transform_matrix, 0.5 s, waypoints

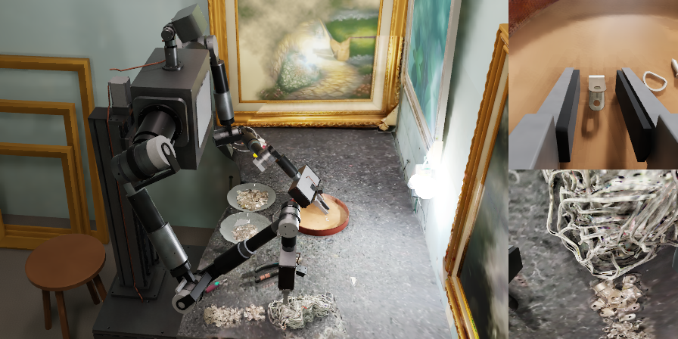R 393 -415 84, -1 0 -100, 0 -100 0, 82. L 512 58 17, 68 -15 -72, -22 -98 0, 19. Camera 422 -1559 1287, -9 82 -56, 99 11 0
right matrix: 1.000 0.003 -0.005 0.393 0.003 -1.000 -0.003 -0.415 -0.005 0.003 -1.000 0.084; gripper: 0.082
left matrix: 0.699 -0.219 0.681 0.512 -0.157 -0.976 -0.153 0.058 0.698 0.000 -0.716 0.017; gripper: 0.019

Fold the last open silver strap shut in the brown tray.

right matrix: 1.000 0.003 -0.006 0.393 0.003 -1.000 -0.003 -0.415 -0.006 0.003 -1.000 0.084
left matrix: 0.848 -0.221 0.482 0.513 -0.193 -0.975 -0.108 0.057 0.494 -0.002 -0.870 0.024; gripper: 0.018
